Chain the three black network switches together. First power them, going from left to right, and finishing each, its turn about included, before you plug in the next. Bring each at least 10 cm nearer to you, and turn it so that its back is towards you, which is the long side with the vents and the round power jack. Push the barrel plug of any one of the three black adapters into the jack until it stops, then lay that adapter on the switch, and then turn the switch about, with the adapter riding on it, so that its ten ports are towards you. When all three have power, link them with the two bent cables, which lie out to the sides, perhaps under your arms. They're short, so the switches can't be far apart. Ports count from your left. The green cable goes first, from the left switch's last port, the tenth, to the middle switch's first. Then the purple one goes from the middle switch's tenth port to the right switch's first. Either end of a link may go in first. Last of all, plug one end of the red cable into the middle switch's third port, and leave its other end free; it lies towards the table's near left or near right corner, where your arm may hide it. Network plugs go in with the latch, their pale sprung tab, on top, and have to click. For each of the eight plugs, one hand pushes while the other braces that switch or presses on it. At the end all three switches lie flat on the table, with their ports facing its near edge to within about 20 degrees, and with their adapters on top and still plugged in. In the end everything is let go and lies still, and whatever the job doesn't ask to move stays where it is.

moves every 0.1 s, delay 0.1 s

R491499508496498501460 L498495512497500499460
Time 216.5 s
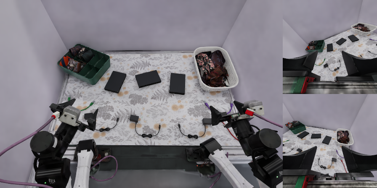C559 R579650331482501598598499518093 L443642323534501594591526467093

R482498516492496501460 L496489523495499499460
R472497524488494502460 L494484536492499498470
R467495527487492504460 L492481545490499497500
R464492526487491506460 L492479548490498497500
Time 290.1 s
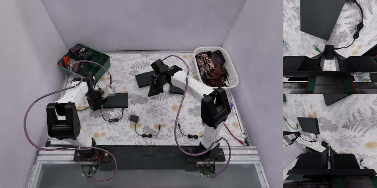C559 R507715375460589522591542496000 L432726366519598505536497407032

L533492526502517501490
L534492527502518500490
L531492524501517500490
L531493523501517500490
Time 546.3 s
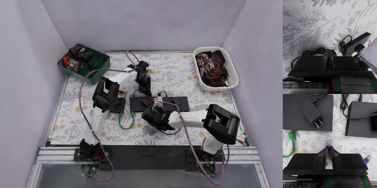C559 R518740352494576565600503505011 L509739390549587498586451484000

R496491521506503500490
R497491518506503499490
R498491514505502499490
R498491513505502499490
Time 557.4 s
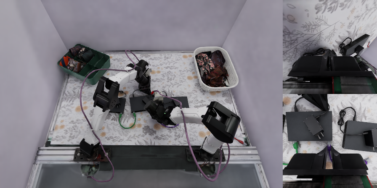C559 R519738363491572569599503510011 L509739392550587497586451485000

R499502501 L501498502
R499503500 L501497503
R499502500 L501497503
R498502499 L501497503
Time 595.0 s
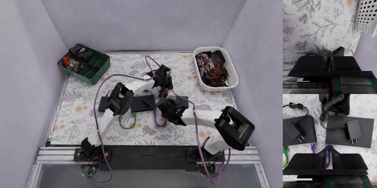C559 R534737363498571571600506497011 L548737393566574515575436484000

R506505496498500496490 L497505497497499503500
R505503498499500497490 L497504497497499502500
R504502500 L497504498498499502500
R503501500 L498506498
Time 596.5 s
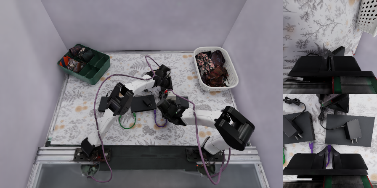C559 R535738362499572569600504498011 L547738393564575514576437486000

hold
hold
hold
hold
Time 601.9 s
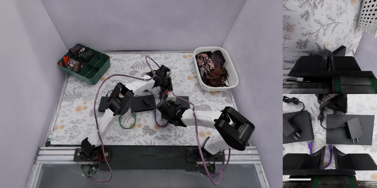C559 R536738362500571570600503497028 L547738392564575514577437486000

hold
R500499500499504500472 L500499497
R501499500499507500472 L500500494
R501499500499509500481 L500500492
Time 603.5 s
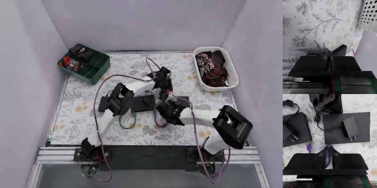C559 R537738361507572569599501489012 L547739390564575514577437486000

R497499501 L499497501
R497499501 L499497501
R497499501 L500497501
R497499500 L500498501
R497499500 L500498501
R497499501 L500498501
R498499501 L500498501
R498499501 L500498501
R498500500 L500498501
R498499500 L501498500
R498500500 L501498500
R498500500 L501498500
L501498500
L501498500
L501498500
L501498500
L501498500
R500500500500500500519 L497496502
R501500500500500500519 L493493504
R501500500500500500517 L487487507
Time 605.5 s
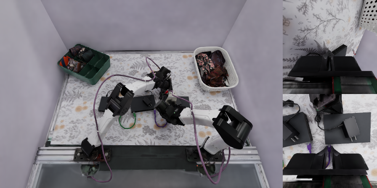C559 R536738362505572570599503489028 L547739390564576513577438486000

R504501498 L482483511
R505496489 L481476514
R504490481 L483471515502499500500
R504481476498500498500 L477469511501499503500
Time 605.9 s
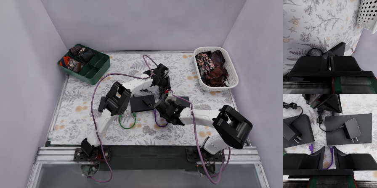C559 R535737361504571570599504490030 L541733391564576511577438487000

R506474474498501498500 L473465509500500505500
R516471481498501497500 L463470507499501507500
R531475485497501494500 L455478507499501509500
R543484487495500490500 L451488506498502510500
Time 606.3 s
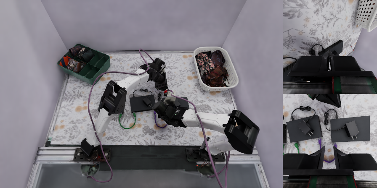C559 R531726357496569572599512493030 L533724392560580509580441488000

R554492486494496488500 L449497504497502511500
R562498487493493487500 L450502503496503511500
R566505485492490487500 L451503502496503511500
R569515481491487486500 L451501502497503511500
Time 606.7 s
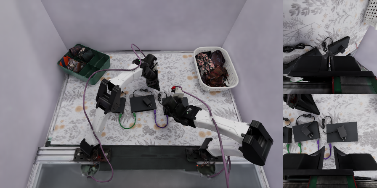C559 R541717359494567574599515495030 L518724392551586503586449489000

R566523478489485485500 L451500503497503511500
R562527477488483485500 L451498503498503511500
R559527476488482486500 L450503504498503511500
R555528475488481488500 L449507504498503512500
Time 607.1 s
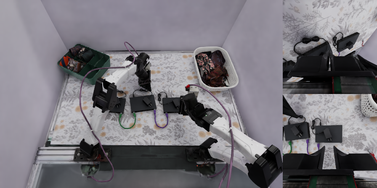C559 R559716359492566574599510501030 L505724391544590496589456490000

R551528474488480490500 L449511505498503513500
R547529473488478491500 L457517504498502511500
R542529472488477493500 L466522503499502510500
R537529472488476495500 L474526502499502508500
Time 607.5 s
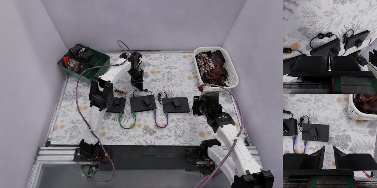C559 R578716359493567574600503507030 L494725392537593493592462489000

R532527472489474498500 L482522502500502507500
R528525475490474500500 L488515505501501505500
R525519478492474502500 L492510508502500504500
R524513482495474503500 L493509508502499503500
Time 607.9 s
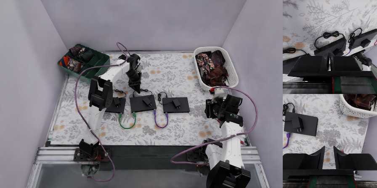C559 R595721355488573568598499518030 L491728390534593490593465488000

R523509484498474504500 L493509508502499503500
R523507485500475504500 L493509508502499503500
R518511486500477506500 L493509507502499503500
R510514486500479507500 L495508505
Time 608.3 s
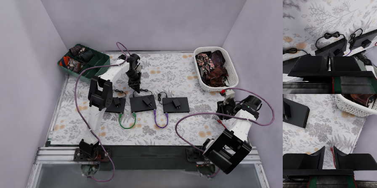C559 R609722354480574564594497533030 L490729391533594492593466488000

R503515486500482508500 L497508503
R498513487501485508500 L499506500
R494509488501488509500 L500506499
R488510489500491510500 L501505498
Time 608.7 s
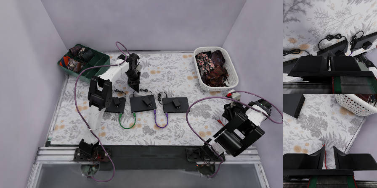C559 R617726353473574562589495545030 L489729393532595494594467487000

R482510489499494511500 L501505498
R478511489499496511500 L501504498
R477511489499497511500 L501504498
R477513489498498512500 L501504498
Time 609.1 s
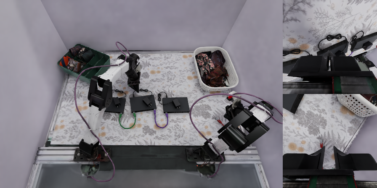C559 R618728353472574561587493549030 L489729393532595494594467487000

R476516489498499512500 L501504498
R475517488497499513500 L501502499
R474514487497500513500
R475511488497500513500
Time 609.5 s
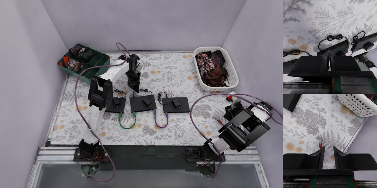C559 R619730354472574561587492549030 L489731392531595493594468488000

R475510487497500513500
R474509487497500514500 L501498500
R473509486497500514500 L501498500
R475508487497500513500 L501498500
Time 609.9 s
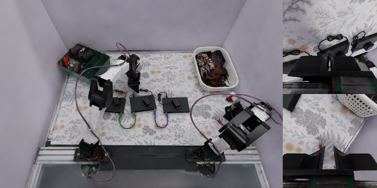C559 R617731353470573562587494549030 L489731392531595493594468488000

R481504490497499510500 L501498500
R486501493497499507500 L501498500
R491500495498499505500
R495499497
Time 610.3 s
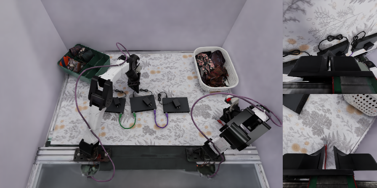C559 R613732351464571560587502550030 L489731392531595493594468488000

R499499499 L501498500
L501498501
R502500501
R503500501
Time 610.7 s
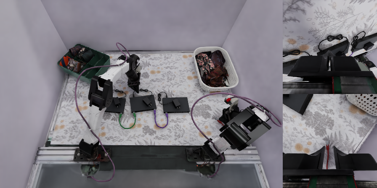C559 R611732350462571560587504550030 L489731392531595493594468488000

R503499501
R503499501
R503499501
R503499501
R503499501
R503499501
R502499501
R502499501
R502499501
R502500501
R502500501
R498506498500496498500 L500507499
R495510495499493498500 L500512498
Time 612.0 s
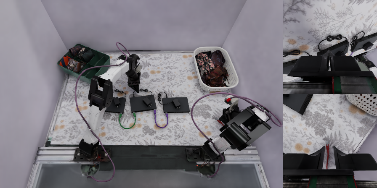C559 R612732350463571560586504550030 L489730393532595493594467488000

R494512494499492498500 L499515498
R493515493498493499500 L499517496
R493515493498494499500 L499515496
R493516493498495500500 L500514496
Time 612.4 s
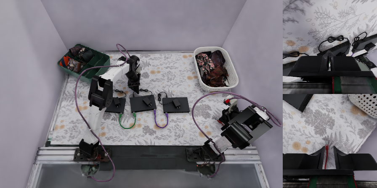C559 R612734351461571558583501555030 L489734392532595493594468488000

R492515492497496500500 L500511496
R492516492497498501500 L500509496
R493517492497499501500 L501508496
R493517493497499501500 L500508495
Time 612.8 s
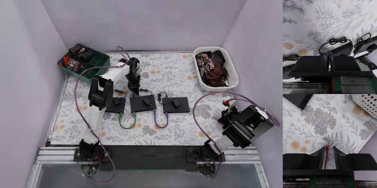C559 R611736350459571558582500557030 L488738391531595492594468488000

R493515493497499501500 L501503496
R494512493497499501500 L502499498
R494510493497499500500 L502497499
R493509493497499501500 L502496498
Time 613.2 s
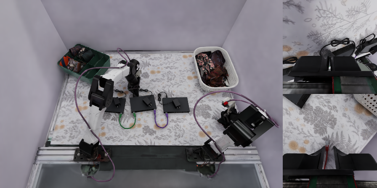C559 R611737350459571558582500558030 L488739391531595492594468488000

R493509493497500501500 L501496497
R493509492497500501500 L501496497
R494508493497500501500 L501496497
R497504496 L501496498
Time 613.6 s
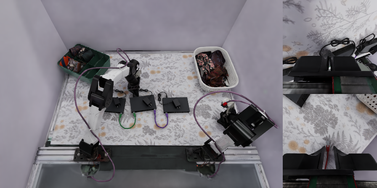C559 R610739349459571557582502558030 L488739390532595492594468489000

R500501498 L501496499
R500501499 L501496501
L500496502
L500497502
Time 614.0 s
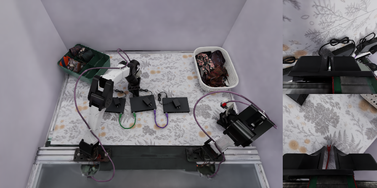C559 R610740349459572556582502558030 L489739389532595492594468488000

L500497502
L499498502
L499499502
hold
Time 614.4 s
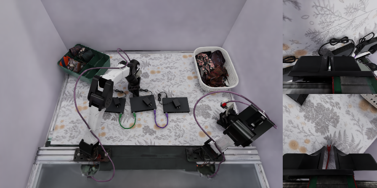C559 R610740349459572556582502558030 L489739390532594492594467488000

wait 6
R499499500500500500470
R499499500500500500470
R499500500500500500481
R499500500500500500489
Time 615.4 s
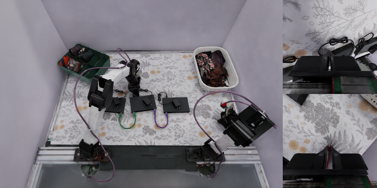C559 R610740349459572556582502558011 L489738390532594493594467488000

R499499500500500500489
R499500500500500500489
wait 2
R497488499
R493477498
R479473497499503500490
R468473496499505500490
R457477495499506501490
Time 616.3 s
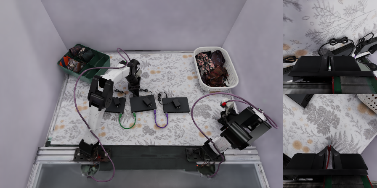C559 R606734349461572558582498557011 L489738390532595493594467488000

R464487494497506503490
R466490494496507504490
R465491495496508504490
R458491494497509503490
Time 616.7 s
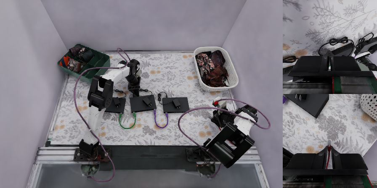C559 R593731346461573557583501555011 L489738390532595493594467488000

R469490498499508502490
R472490499499510501490
R472493499498512502490
R464494497497512502490
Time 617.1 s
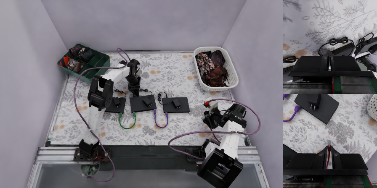C559 R581729344462573557585503553011 L489738390532595493594467488000

R474492500500511501490
R477491503500514501490
R476495503499516501490
R467497501499515501490
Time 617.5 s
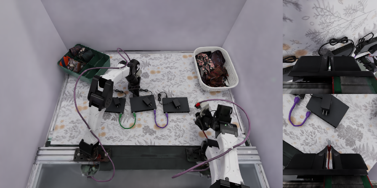C559 R570729340463575555586503552011 L489738390532595493594467488000

R476494505502515501490
R479491510504520501490
R478491513505523501490
R467492510505520501490
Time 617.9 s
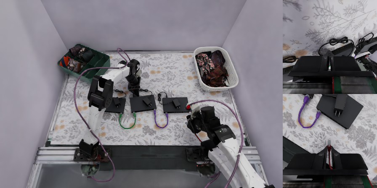C559 R559729336466577554586503550011 L489738390532595493594467488000

R473491512506518503490
R474488518508522504490
R469484521510523506490
R455483518510519506490
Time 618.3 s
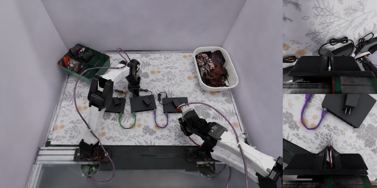C559 R552733334474580554590500544011 L489738390532595493594467488000

R459479518510515508490
R456475523512517511490
R452473524512516512490
R442473521512515512490
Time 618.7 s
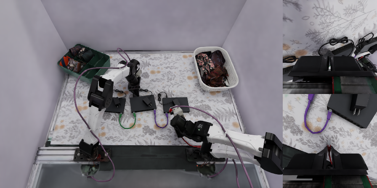C559 R544734333481580556593496537011 L489738390532595493594467488000

R449475519510512511490
R450479518510512511490
R449477518510512512490
R440478517510512511490
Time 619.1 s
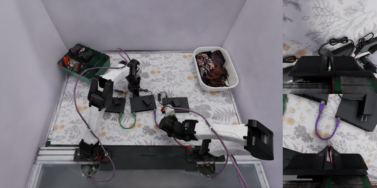C559 R533734334484579559595496531011 L489738390532595493594467488000

R449481515509510510490
R451481519509510510490
R451481523509511509490
R443480526509511508490
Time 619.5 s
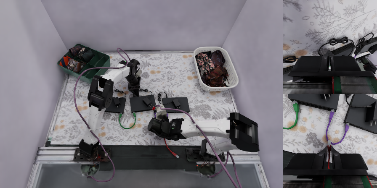C559 R521733336487578561597497525011 L489738390532595493594467488000

R453482522508509508490
R458482525508508507490
R463482529508508506490
R459481533508508506490
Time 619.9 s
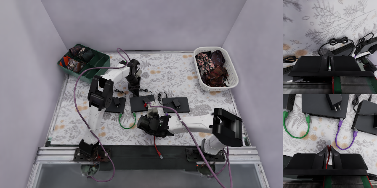C559 R509732340487577562598499521011 L489738390532595493594467488000

R464484532508508505490
R473487530508508504490
R477488528508507503490
R480488526507506503490
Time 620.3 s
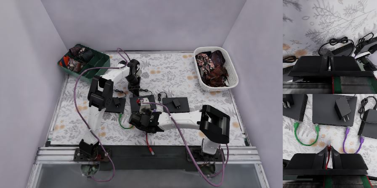C559 R500732345489576563598500517011 L489738390532595493594467488000

R482488524507506503490
R485488522507506503490
R485488521507505503490
R486489520507505503490
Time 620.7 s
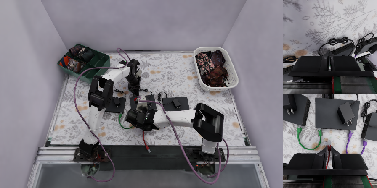C559 R497733348490576564599500516011 L489738390532595493594467488000

R487488521507505503490
R487488521507505503490
R488487519507505503490
R490486517507505503490
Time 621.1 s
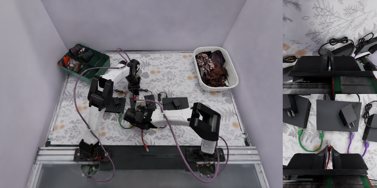C559 R495734350490576564599500515011 L489738390532595493594467488000

R492486515507504503490
R493486515507504503490
R493486515507504503490
R493486515507504503490
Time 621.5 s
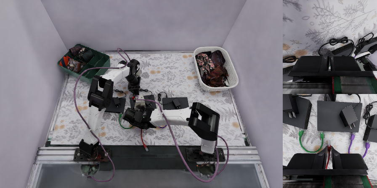C559 R495733350490576564599500514011 L489738390532595493594467488000

R494488513506504502490
R496492510505503502490
R498497505503502501490
hold
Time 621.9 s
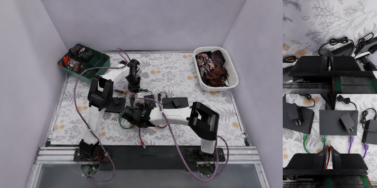C559 R494730353491572569599501511011 L489738390532595493594467488000

hold
hold
hold
hold
hold
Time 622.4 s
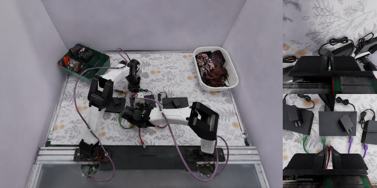C559 R493730354491572569599502510011 L489738390532595493594467488000

hold
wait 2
R501501498
R501509499
R501515499
